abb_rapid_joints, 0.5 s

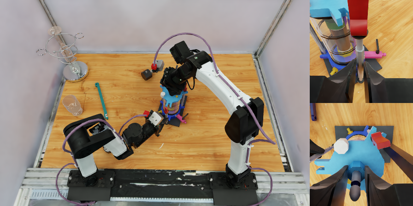R joints 32 110 109 -64 -19 -38, 346 -44 197, 15 49 -86, 96 -28 0, 26. L joints -57 102 20 81 -10 5, 252 -17 111, 70 -72 -2, -72 -69 -6, 10. Camera -163 7 962, 50 3 -86, 2 -100 -2
T_ROB_R: MoveAbsJ [32.3,109.6,108.8,-64.4,-19.3,-37.9], vmax, fine, tool0;
T_ROB_R: g_MoveTo 26.0;
T_ROB_L: MoveAbsJ [-57.0,101.7,19.7,81.2,-10.5,4.7], vmax, fine, tool0;
T_ROB_L: g_MoveTo 9.7;

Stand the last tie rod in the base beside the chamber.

T_ROB_R: MoveAbsJ [32.4,110.0,108.5,-64.3,-19.3,-38.2], vmax, fine, tool0;
T_ROB_R: g_MoveTo 0.0;
T_ROB_L: MoveAbsJ [-56.9,101.7,20.3,80.4,-10.3,4.8], vmax, fine, tool0;
T_ROB_L: g_MoveTo 0.0;
